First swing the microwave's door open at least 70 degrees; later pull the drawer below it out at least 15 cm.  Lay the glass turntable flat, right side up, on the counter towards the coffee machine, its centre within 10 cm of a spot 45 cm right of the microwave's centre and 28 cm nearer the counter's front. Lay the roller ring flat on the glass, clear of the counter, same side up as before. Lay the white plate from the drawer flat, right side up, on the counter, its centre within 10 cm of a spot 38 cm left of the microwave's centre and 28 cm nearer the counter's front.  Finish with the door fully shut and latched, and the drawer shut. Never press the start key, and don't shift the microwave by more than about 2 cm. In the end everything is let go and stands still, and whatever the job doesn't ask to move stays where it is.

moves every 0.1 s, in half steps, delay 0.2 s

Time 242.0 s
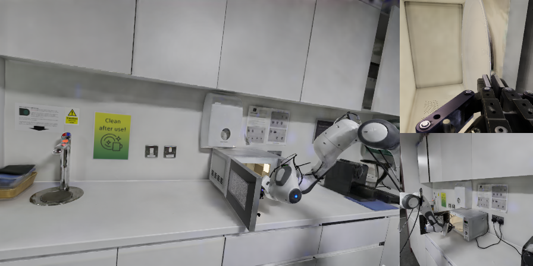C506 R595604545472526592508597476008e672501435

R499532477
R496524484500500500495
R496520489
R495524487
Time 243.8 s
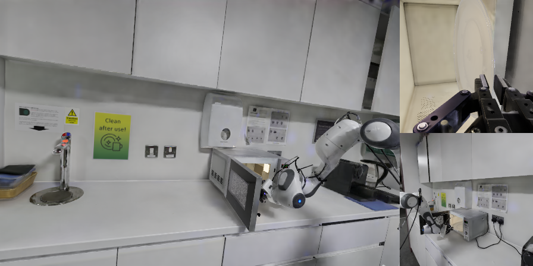C506 R597606540472525593509597476015e672500434

R492522501496500501512
R490522508496500501505
R486518518
R483512528
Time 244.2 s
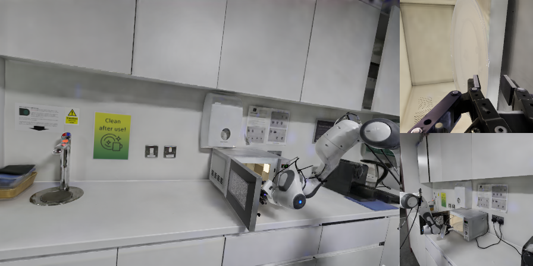C506 R597608539472526592509596475033e672500434

R482510537
R482510541
R482512543
R482514541
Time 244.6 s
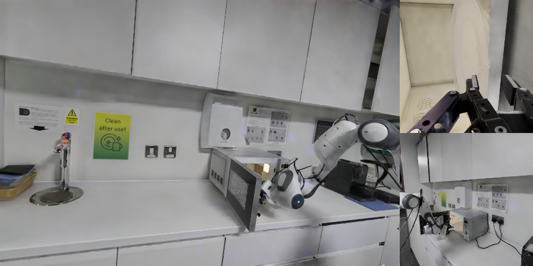C506 R596608541472526592508597475036e671501435

R482516541
R483516539
R486516531
R490514523
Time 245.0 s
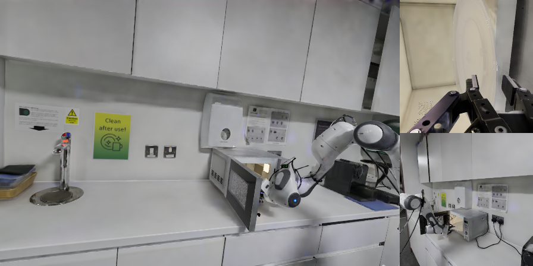C506 R594608546472525593507597476036e670504438

R493514516496498495500
R494512513496498495500
R495512510496498495500
R495512510
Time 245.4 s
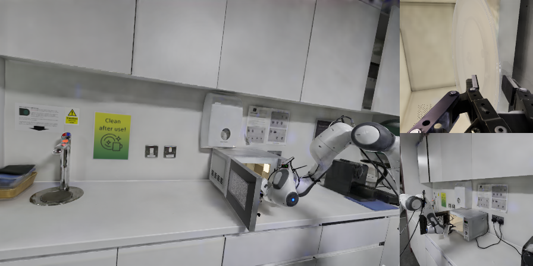C506 R594609548472525593506597475036e670505440

R497510510
R497508508
R497504503
hold
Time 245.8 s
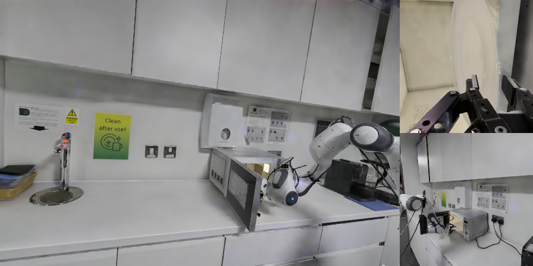C506 R593609549472527592508596474036e670505441

hold
hold
hold
hold
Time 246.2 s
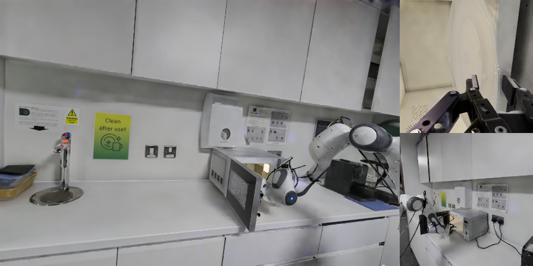C506 R593610550472528592509596474036e670506441

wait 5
R501494497
R501492497503500501500
R499488498
R500486500
R500486500503500503464
R500486500503500503464
R501488497503500501467
R501490497503500501477
R501490497503500501486
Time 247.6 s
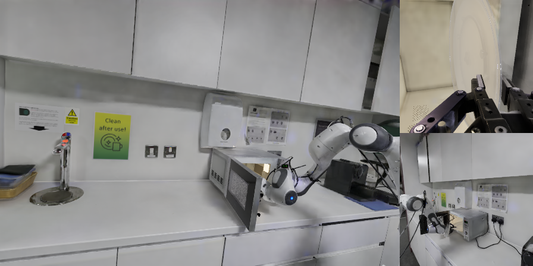C506 R593610550471527592509596474019e670506441

R501494497501500502490
R503500497501500502491
R503500497501500502491
R503500497
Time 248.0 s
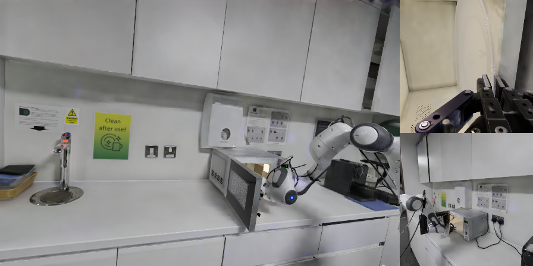C506 R593608550471527592508596475010e670505441

R503500497
R503500497
hold
R502490495508500503491
R503480492515500505491
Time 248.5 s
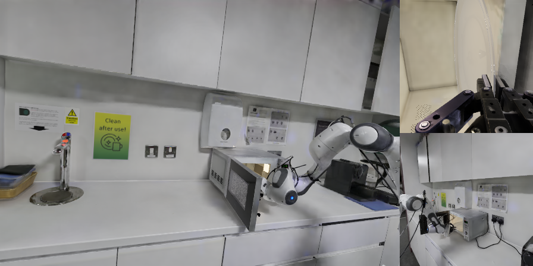C506 R593609550471526592508596475010e670505441

R505466490522500507491
R503452490527502509491
R501434491532502511491
R500416494537502511490
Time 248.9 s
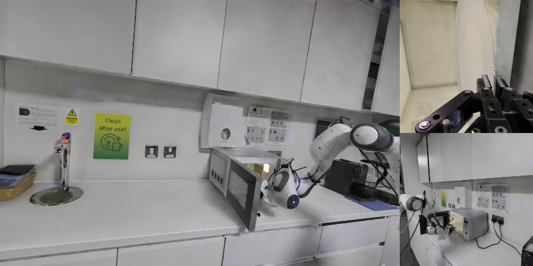C506 R594610548470523593507597478010e670505441

R499414496534500510490
R499414496530500510490
R498424501524500508490
R496430506519500505490
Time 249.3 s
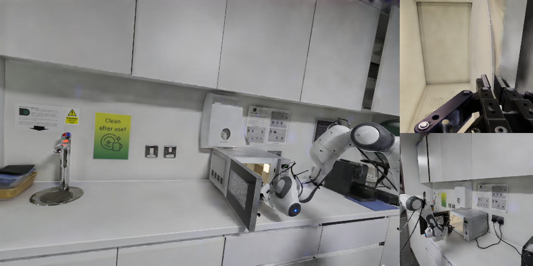C506 R594607546470511595503599489012e669505440

R495436508517502504490
R494440511515502505490
R494440511515502505490
R494442513514502503490
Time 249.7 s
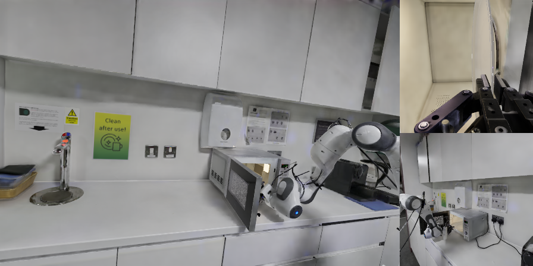C506 R595605544470507595502600494012e669504439

R494450511511500502490
R497466508507500502490
R498482505
R501498504
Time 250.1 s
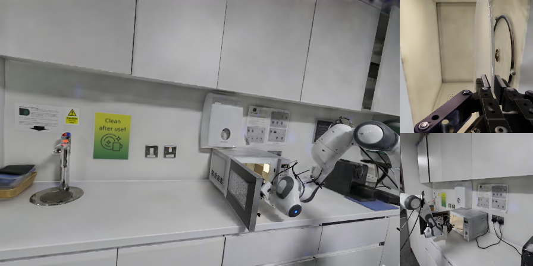C506 R594598545470501595500600499013e669503437

R501508504
R503510503
R501510502
R499508503
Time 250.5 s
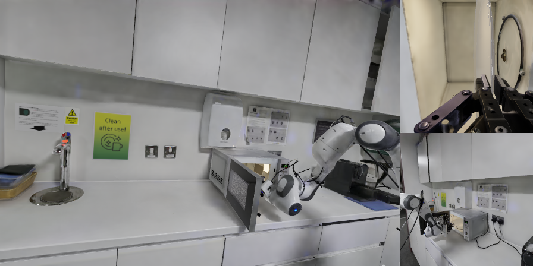C506 R594596546470500595499600500013e670503436

R496506501
R496506501
R497506503
R497504503
R497502503
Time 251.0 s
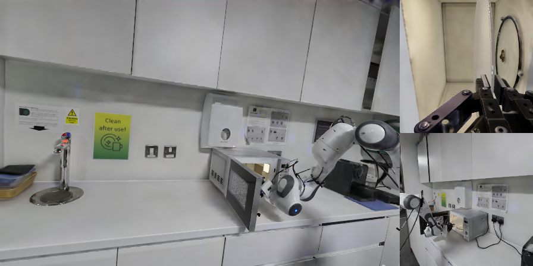C506 R594597546470500595500600500013e670503436

R497500503
R497498503
R497498503
R497500503
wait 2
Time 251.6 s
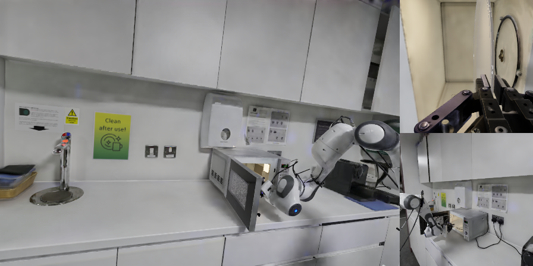C506 R594597546470500595500600500013e669503437

hold
hold
hold
hold
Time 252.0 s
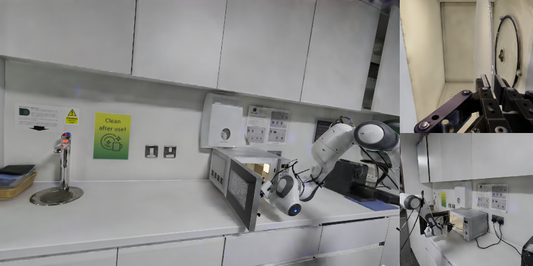C506 R594597546470500595500600500013e669503437

hold
R509500469
R518500437
R531500402
R544496376
R553488361
R560480356
R568476355500508504490
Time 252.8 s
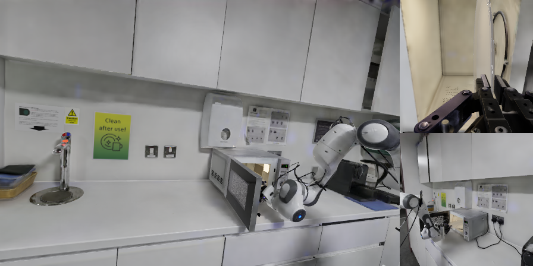C506 R595601536469501595502600500013e669501433

R575474357502510506490
R589472358502520506490
R603472361504528505490
R618470373503536503490
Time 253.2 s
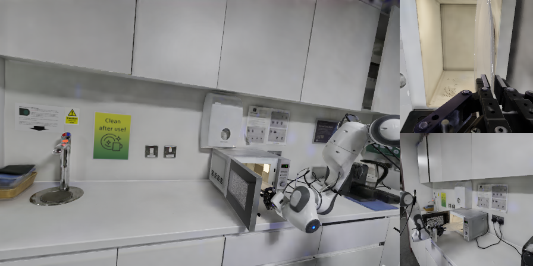C506 R601601517472502596502600498013e671496423

R625470385503542503490
R633468412505546502490
R636468436504550500490
R640470467504554500490
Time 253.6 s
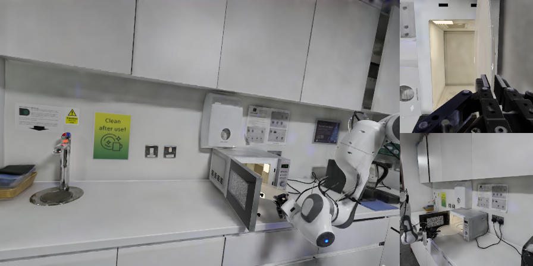C506 R615601499490503599500600497013e672493413

R641472488504558499490
R640474501503558497490
R639478510500556496490
R641482525499548496490
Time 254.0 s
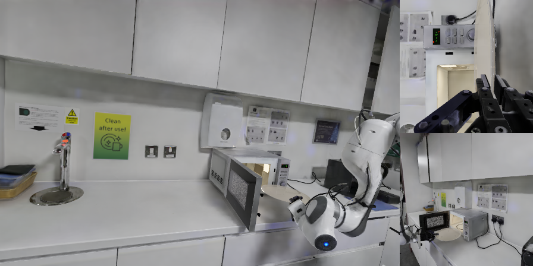C506 R631600494513503599498600498013e674492408

R641482537499540498490
R644482549499528498490
R648486554497518499490
R646490561497506499490
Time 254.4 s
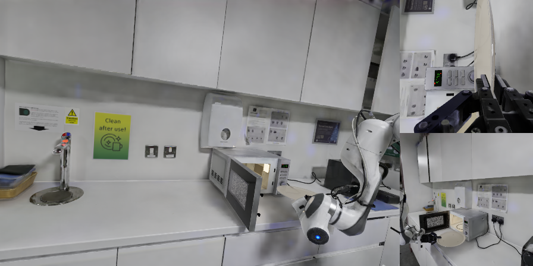C506 R653600499539503592498600498013e675492410

R647492563
R646492561497498503490
R645494557495496504490
R639496553495496504490
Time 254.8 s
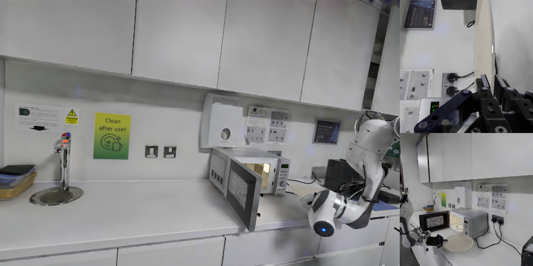C506 R670600509543502590500600498013e680491412

R633498549495494504490
R620506539492490507490
R609514531490488508490
R600522521488484509490
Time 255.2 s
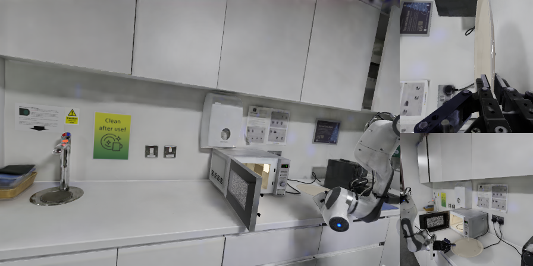C506 R693601522540504592500600495013e687490414

R593524519488484509490
R573530512485486510490
R557536508483492511490
R534542504480496510490
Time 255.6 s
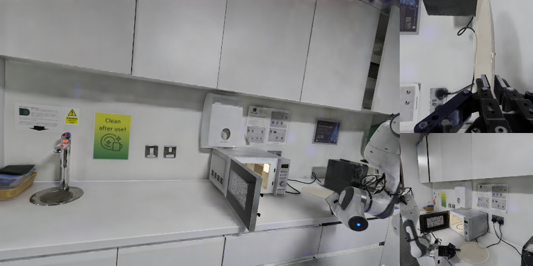C506 R706604526532509594499600491013e693490415

R518546502480498510490
R509546501478500511490
R508544499475502512490
R512538498475504512490
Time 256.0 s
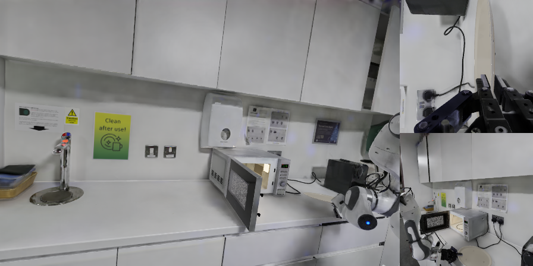C506 R712610527527518594497598482013e695490417

R512542493473504513490
R515536488478504511490
R514530486483504507490
R513528484485504506490
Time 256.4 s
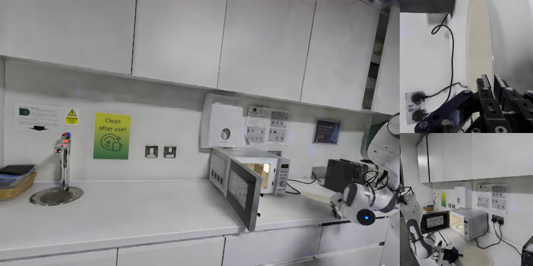C506 R711613529526527593494596474011e695491418

R512528482487504505490
R512526482487504505490
R512526482487504505490
R511522485491504504490
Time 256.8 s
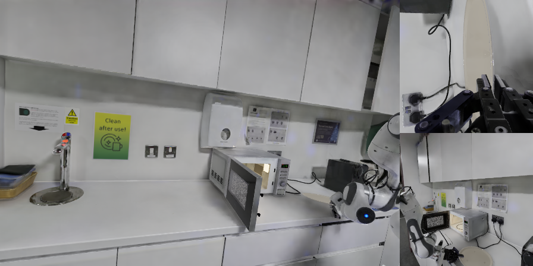C506 R712614529526529592492596472011e695491418

R508516488494502502490
R503508492
R500506496
R499502496
